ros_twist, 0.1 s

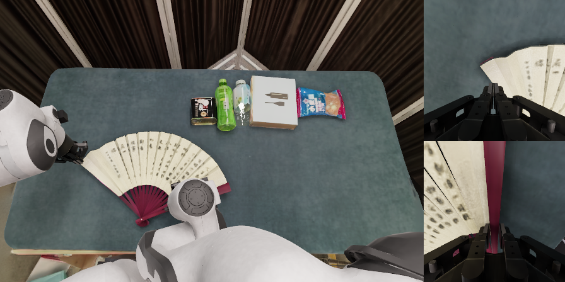R 235 100 60, 6 23 -97, -91 -39 -14, 15. L 352 428 104, -5 0 -100, 40 -92 -2, 1. Camera 147 -4 846, 37 1 -93, 6 -100 1

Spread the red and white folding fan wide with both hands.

right_twist: {linear: {x: 0.000, y: 0.000, z: -0.007}, angular: {x: 0.00, y: 0.00, z: 0.00}}
right_gripper: {position: 0.000}
left_twist: {linear: {x: 0.004, y: -0.011, z: 0.026}, angular: {x: 0.00, y: 0.00, z: 0.00}}
left_gripper: {position: 0.000}
